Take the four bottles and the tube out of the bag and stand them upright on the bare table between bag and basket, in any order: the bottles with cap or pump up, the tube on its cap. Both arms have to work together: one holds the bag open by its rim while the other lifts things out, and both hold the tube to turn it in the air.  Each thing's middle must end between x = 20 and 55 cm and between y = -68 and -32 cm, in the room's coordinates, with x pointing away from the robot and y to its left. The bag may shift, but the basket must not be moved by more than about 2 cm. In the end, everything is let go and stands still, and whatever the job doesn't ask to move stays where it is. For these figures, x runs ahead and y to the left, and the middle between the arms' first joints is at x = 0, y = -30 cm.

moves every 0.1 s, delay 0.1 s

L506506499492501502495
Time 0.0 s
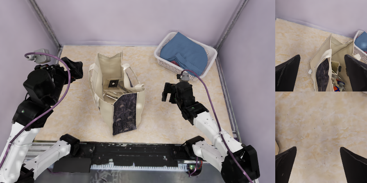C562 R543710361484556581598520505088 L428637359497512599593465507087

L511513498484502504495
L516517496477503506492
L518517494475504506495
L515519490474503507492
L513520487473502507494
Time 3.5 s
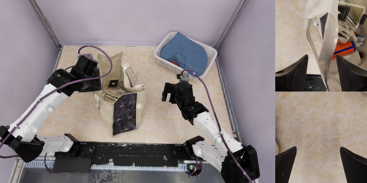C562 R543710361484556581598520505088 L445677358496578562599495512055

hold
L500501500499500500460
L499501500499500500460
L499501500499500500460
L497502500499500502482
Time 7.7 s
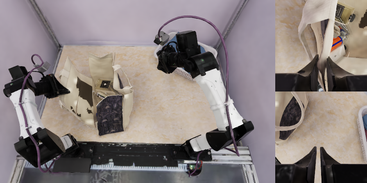C562 R521658369440561552566501575009 L411683355540568561584446504013

R498491499502497501500 L486481512511499508490
R498491499502497502500 L487482512511499507490
R498492499502498502500 L489484512510499506490
R499495499 L493487511508499504490
R500497500 L497490509507500503490
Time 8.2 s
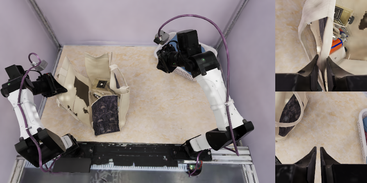C562 R520657369438560551564501577009 L407681356536568565587451503013

R501498501 L500493507505500501490
R501498501 L502495504504500500490
R501498501 L503496502
L503497502
L504498501
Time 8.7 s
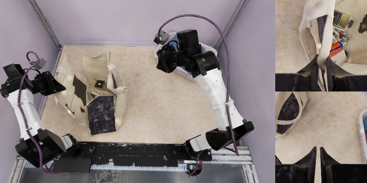C562 R520656369438559551564501577009 L406679357533566567589454502013

L504499501
L504499500
L504500500
L504500500
L504500500
L504500500
L504500500
L504500500
L503500499
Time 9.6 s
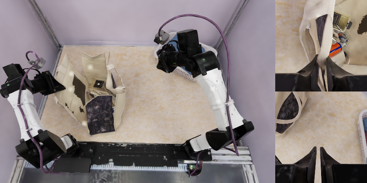C562 R520656369438559551564501577009 L406679357533566568589454502012

L503501499
L503501499
L502501499
L502501499
hold
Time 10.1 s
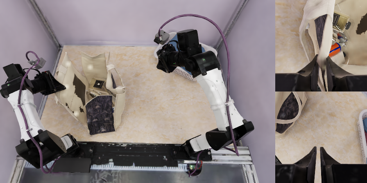C562 R520656369438559551564501577009 L406679358534565568588453501012

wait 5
R485500499501499501500
R470500498502498502500
R456500497502497503500
R460503497500497503500
R460507500499498503500
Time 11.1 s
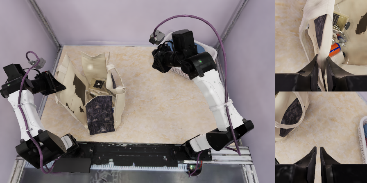C562 R513654368435556551561499579009 L407678358534565568588453501012

R459510503499499502500
R451511502499498502500
R457511501
R459509502499499503500
R458505503500500503500
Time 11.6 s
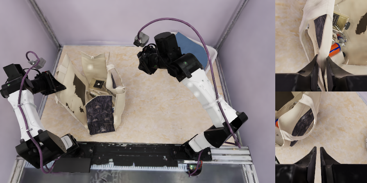C562 R498656367431554549557500582009 L407678358534565568588453501012

R450502501501499504500
R456503500500499504500
R456505501500499503500
R457506501500499503500
R450504500501498504500
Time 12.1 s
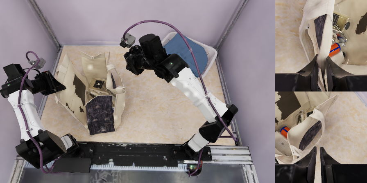C562 R485655367428550548555500584009 L407678358534565568588453501012

R457505499501498503500
R457507499500498503500
R455505499501498503500
R449503498501498504500
R456505497501498503500
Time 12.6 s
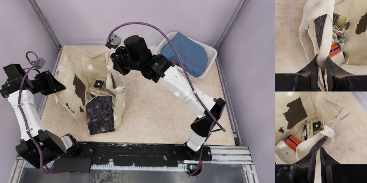C562 R470655366424546546552499586009 L407678358534565568588453501012

R456507497500498503500
R456507497500498503500
R449504497501498504500
R456506495501498503500
R456510494500497502500
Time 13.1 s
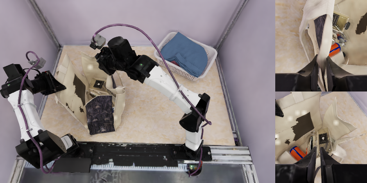C562 R452655366419540544547499588009 L407678358534565568588453501012

R455510495500498502500
R449507496501497503500
R457510494
R461526493497498498500
R466536493496498495500
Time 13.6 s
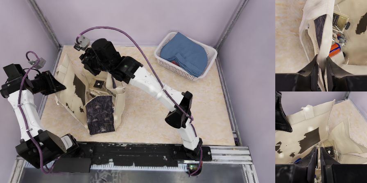C562 R438654366416535542544498590009 L407678358534565568588453501012

R464543493495498493500
R473541492495499492500
R482551490493499489500
R492558489492500486500
R495560491491500486500
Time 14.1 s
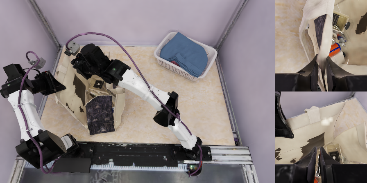C562 R428663366417539540542498591009 L407678358534565568588453501012

R495558491492500487500
R494570491490500484500
R495578490489500482500
R495580490489500481500
R496567489491500484500
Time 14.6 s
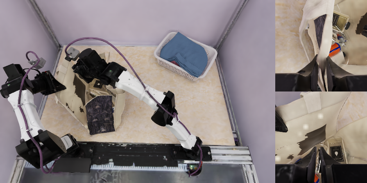C562 R428678366422551537542499591009 L407678358534565568588453501012

R507558493491500484507
R517549497491500484507
R523546502491500483506
R532542508490500483521
R540539515490500483521
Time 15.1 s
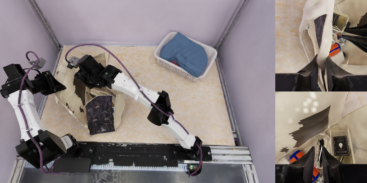C562 R430690366430562534543499590018 L407678358534565568588453501012

R546535516491499483515
R538528511492498486500
R530526505493496488540
R522524499494495490540
R518523499494495492540
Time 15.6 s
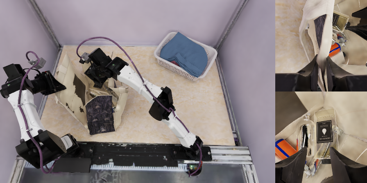C562 R443696375439572532546499589060 L407678358534565568588453501012

R515523498494495493514
R517524500494497492509
R517525500494498492500
R515526497494497492500
R513526496494497492500
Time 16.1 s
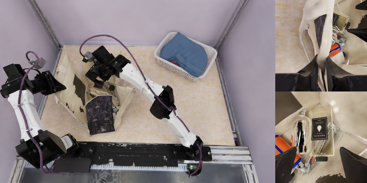C562 R447697378440574531545499589087 L407678358534565568588453501012

R513527496494497492500
R513526496494497492500
R512525495494498493500
R510525493494498493500
R508524492494498493500
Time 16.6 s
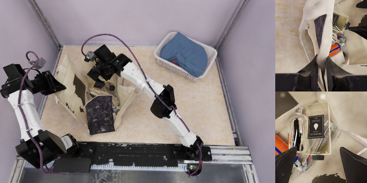C562 R449699380441575530544499590087 L407678358534565568588453501012

R507520492495498494500
R506518492495498495500
R506518492495498495500
R506518492495498495500
R505515494496498496500
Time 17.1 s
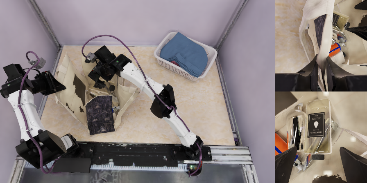C562 R450701379443577528543499590087 L407678358534565568588453501012

R504510496497499497500
R502507498
R501505500
R500503501
R500503501
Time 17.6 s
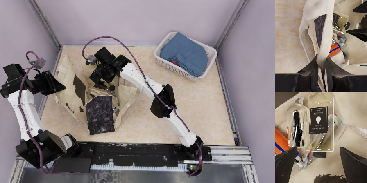C562 R451703377444579525542501591087 L407678358534565568588453501012

R500502501
hold
R499499501
hold
R499499501
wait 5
R498500498507498500500
R497502495513496499500
R496501492518494499500
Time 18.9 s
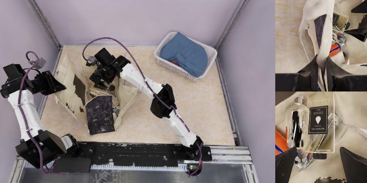C562 R452708377447581524542501591087 L407679358534565568588453501012

R491481496524493503500
R482476504524493507500
R480482509520495509500
R481486510515496508500
R485494510511498507500
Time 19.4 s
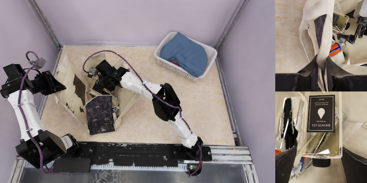C562 R453718376449580531536486592087 L407679358534565568588453501012

R488494509509498506500
R490497509508499505500
R492498507506499504500
R492498506505499503500
R493499504504499502500
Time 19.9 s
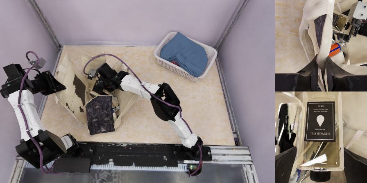C562 R450721378445576535535483592087 L407679358534565568588453501012

R494502503504499501500
R495506503503499501500
R495509503
R496511503
R496509502
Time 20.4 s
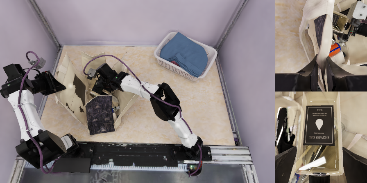C562 R449722379443574536534481592087 L407679358534565568588453501012

R498508501
R499508500
R500507499
R500508499
R500508499
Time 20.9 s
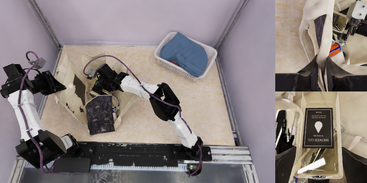C562 R448722379442573537534481592087 L407679358534565568588453501012

R500507499
R501507498
R501506498
R501505497
R500504497
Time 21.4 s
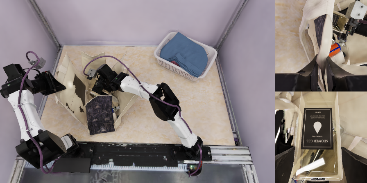C562 R448723380443573538535480592087 L407679358534565568588453501012

R500503497
R501503498
R501502498
R501502498
R500502498
R501502498
R501502499
R501502499
R501502498
R500502498
R500502498
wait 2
R501501499499500499460
R501501499499500499460
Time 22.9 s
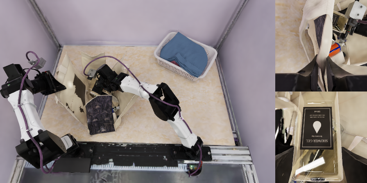C562 R449724380444573538535479592082 L407679358534565568588453501012

R500499500500500500460
R499498500500501500460
R499499500500501500460
R500499500500501500460
R500481501
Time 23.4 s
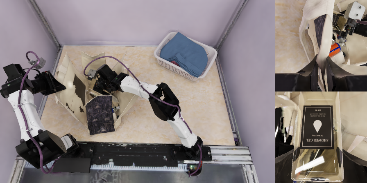C562 R449724380444574538534479592074 L407678358534565568588453501012

R500464501
R499446500500501502490
R499430498501502505490
R496409493503503512490
R493413495504503514490
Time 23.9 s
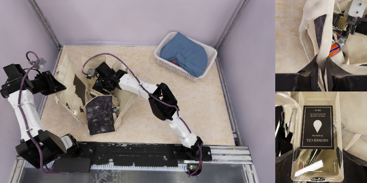C562 R450722379449579534534482592074 L407678357534565568588453501012

R488419499507502516490
R486421501508501516490
R486422502509500516490
R485422502509500516490
R484423503510499517490
